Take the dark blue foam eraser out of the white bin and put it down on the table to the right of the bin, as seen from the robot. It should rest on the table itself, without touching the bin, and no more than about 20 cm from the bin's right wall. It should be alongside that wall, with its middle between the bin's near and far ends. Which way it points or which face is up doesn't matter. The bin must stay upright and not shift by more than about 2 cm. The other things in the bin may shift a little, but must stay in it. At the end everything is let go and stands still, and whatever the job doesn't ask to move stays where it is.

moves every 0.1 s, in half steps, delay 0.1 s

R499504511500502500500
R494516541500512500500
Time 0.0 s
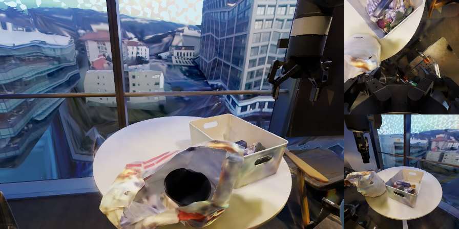C521 R585541371500600495598499478085

R490536586502524499500
R483564635502538499500
R477596681503552497500
R471634714503564497500
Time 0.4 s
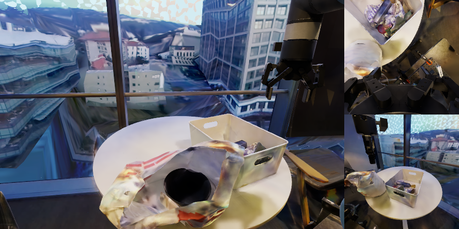C521 R584546382500600496595498467085

R476614674503552497500
R472644685504558499500
R469670685504562499500
R476642645503550500500
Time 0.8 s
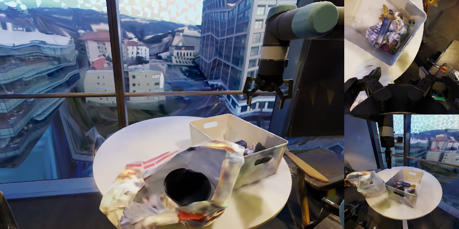C521 R581561405500600498584499445085

R473668648503554500500
R471682639503556500500
R471694632503556500500
R473686612503552500500
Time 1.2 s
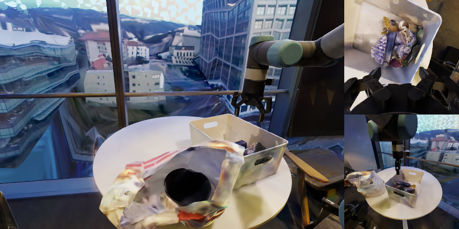C521 R578581424500600499569500428085

R478652584502542499500
R486604553500528500500
R490564529500516500500
R494534512500508500500
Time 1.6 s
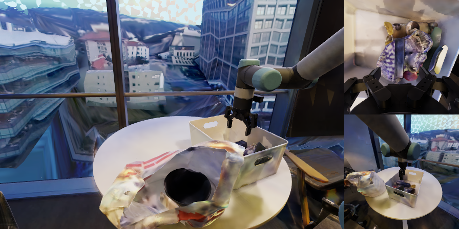C521 R575598434500600500556500417085

R497518505
R497510500
R499506498
R499504498
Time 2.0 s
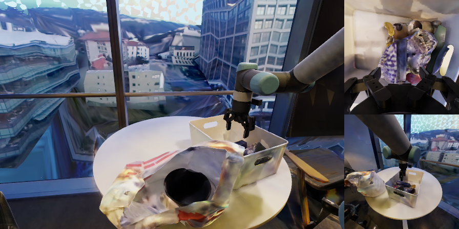C521 R575600434500600500555500416085

R499504498
hold
hold
hold
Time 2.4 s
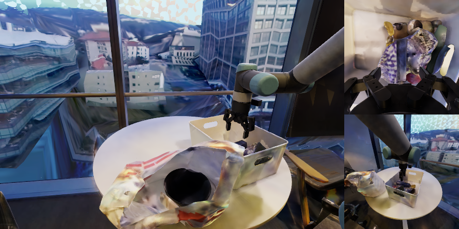C521 R575600434500600500555500416085

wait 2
R507508502500500500460
R512518506500500500460
R519528508499502498460
R524534511
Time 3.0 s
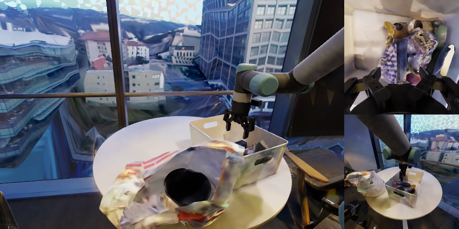C521 R575601435500600500555500416075

R524540511497502500468
R523544510497500500482
R519548508
R515542506
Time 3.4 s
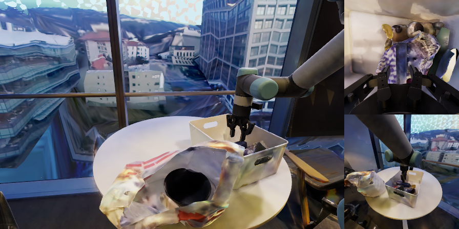C521 R578606436500600499554499416044

R511542504
R508544501
R506546501
R504540499
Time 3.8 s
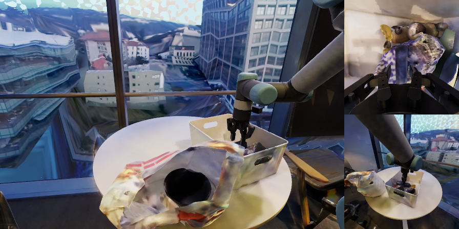C521 R579611437500600499555499416042

R504536499
R504532499
R504526499
R504520499
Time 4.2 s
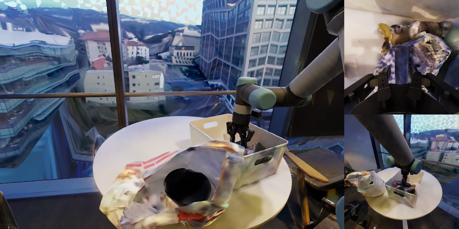C521 R579615437500600499555499416042

R504514499500502500495
R503510497500502500495
R503506497500502500460
R503504497500500500460
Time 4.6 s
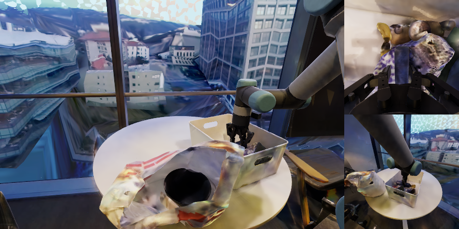C521 R579616437500600499554499416039

R503504497500500500461
R503504497500500500463
R503492500500500500472
R504480502500500500473
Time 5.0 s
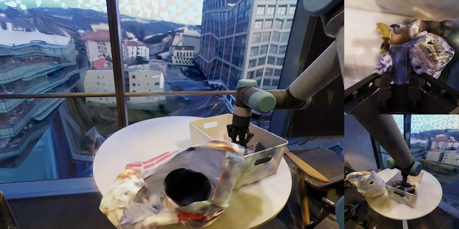C521 R579617436500600499554499416027

R508450507500500500473
R509422511
R520386525
R529360539
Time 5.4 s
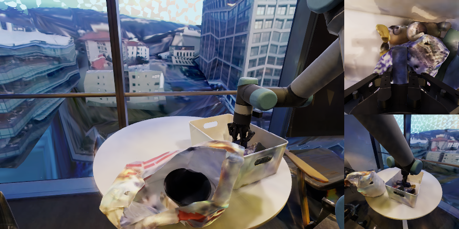C521 R580612437500600499554499416027

R548350559
R563346575
R552380564
R563390575
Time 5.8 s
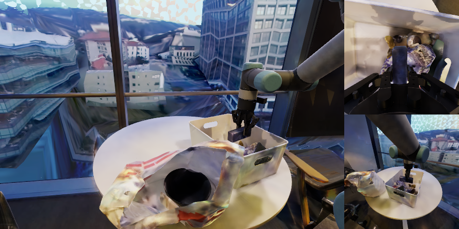C521 R586596443500600498554499416027

R574398584
R585396598
R597392610
R576416588
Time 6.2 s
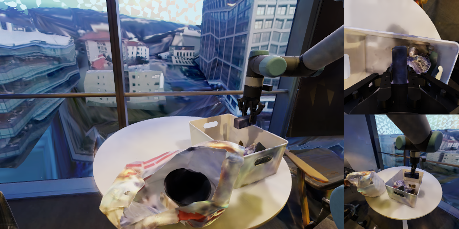C521 R595584453500600499554499416027

R580416589
R583416593
R590410602
R598402608
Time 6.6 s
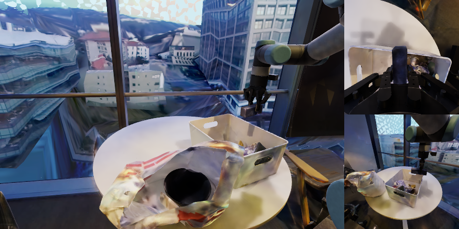C521 R604575464500600499554499416027

R594406604
R588412596
R570428577
R554444560
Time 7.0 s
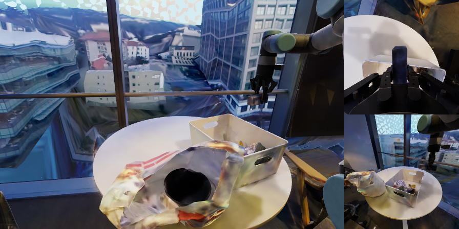C521 R616565476500600499554499416027

R536460541
R520474525
R511484514
R506488508
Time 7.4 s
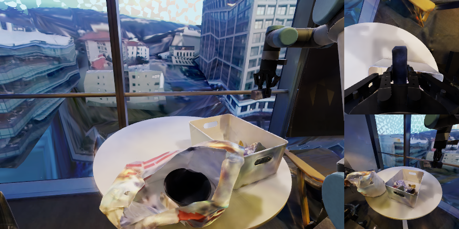C521 R620561480500600499554499416027

R504492505
R501492504
R500494503
R498496501
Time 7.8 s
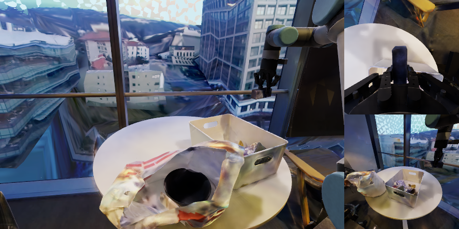C521 R620560481500600499554499416027

R500498500
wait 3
R502520506
R513572523
R527650543
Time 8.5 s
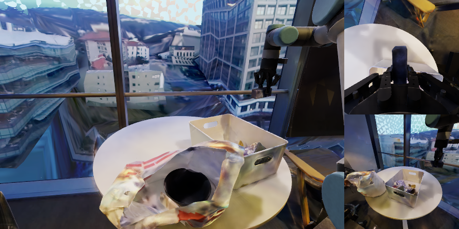C521 R620561482500600500554500416027

R541734557
R536710548
R542758543
R531698526
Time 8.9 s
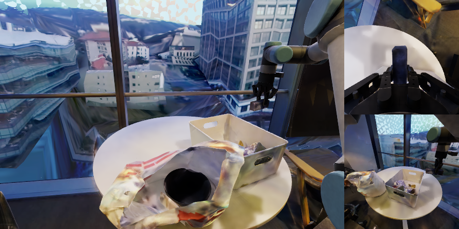C521 R624584488500600500554500416027

R535738518
R538760505
R531712500
R529708492
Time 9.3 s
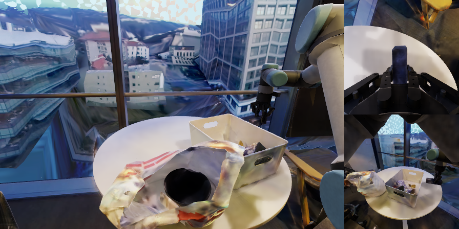C521 R628612491500600500554500416027

R521666488
R516620487
R510578490
R505546491
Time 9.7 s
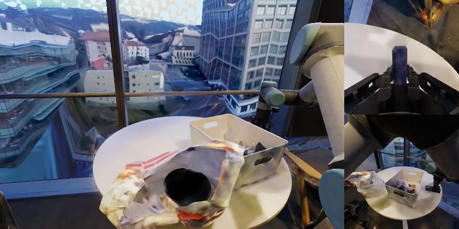C521 R631630490500600500554500416027

R502524493
R501514494
R501510494
R502508496
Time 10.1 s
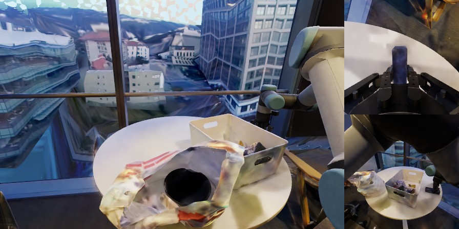C521 R631632490500600500554500416027

R502504496
hold
hold
hold
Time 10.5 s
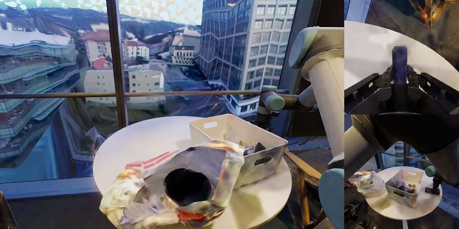C521 R631633489500600499554499416027

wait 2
R500500503
R500502503
R500504503
R500506503
R500506503
R500506503
R500508503
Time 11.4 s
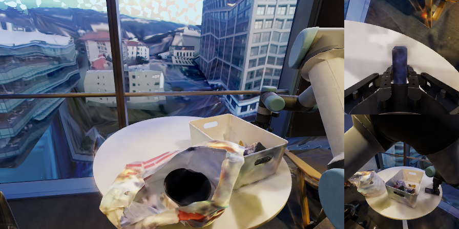C521 R631634489500600499554499416027

R500508503
R500508503
R500508503
R500508503
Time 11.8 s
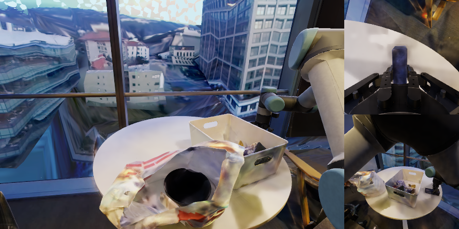C521 R631635489500600499554499416027

R500508503
R500508503
R500508503
R500500500
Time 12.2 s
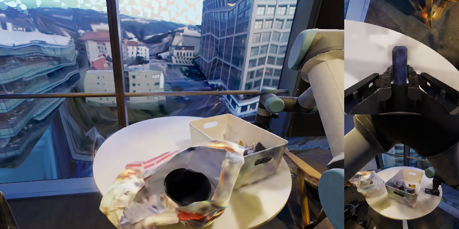C521 R631635489500600499554499416027

hold
R499498498
R499496498
R499494498
R499492498
R499490498
R499492498
R499492498500500500540
R499492498500500500540
R499490498500500500540
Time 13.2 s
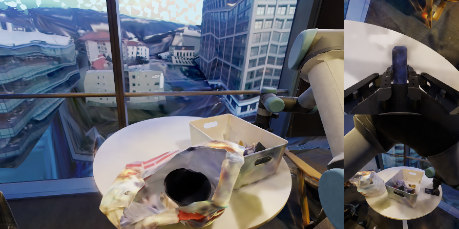C521 R631635489500600499554499416027

R499488498500500500540
R500472500500500500540
R500456500500500500540
R500424500500500500525
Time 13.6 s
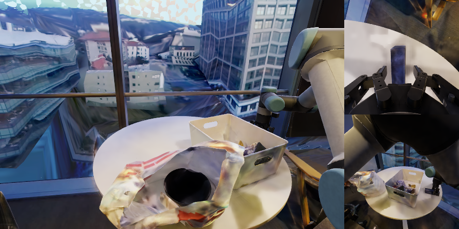C521 R631633489500600499554499416066

R500398500500500500518
R500386503500500500516
R500382503500500500506
R501400504
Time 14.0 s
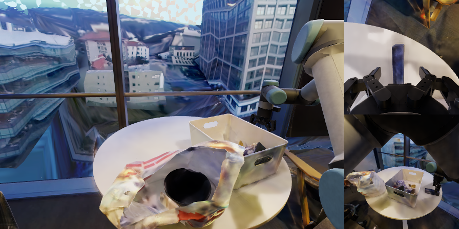C521 R631622488500600499554499416085

R501420504
R501446504
R501466504
R499480506
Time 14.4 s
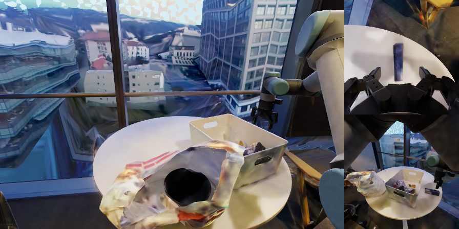C521 R631613488500600498554499416085

R501488507
R501492507
R501496504
hold
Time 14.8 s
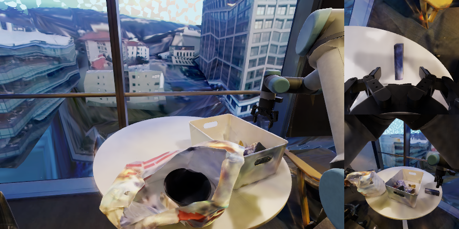C521 R631612489500600499554499416085

hold
hold
hold
hold
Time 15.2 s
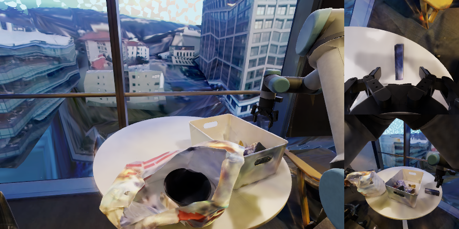C521 R631611489500600499554499416085

hold
hold
hold
hold
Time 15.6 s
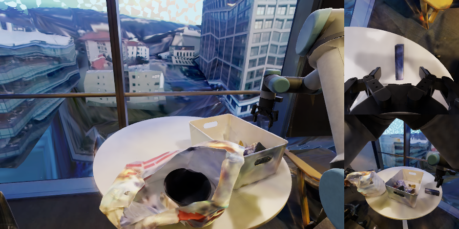C521 R631611489500600499554499416085

hold
hold
hold
hold
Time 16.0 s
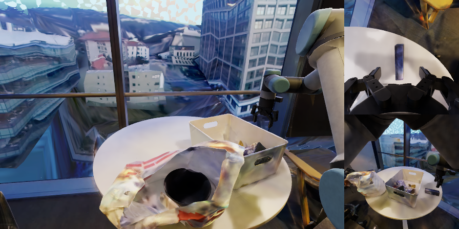C521 R631611489500600499554499416085

done
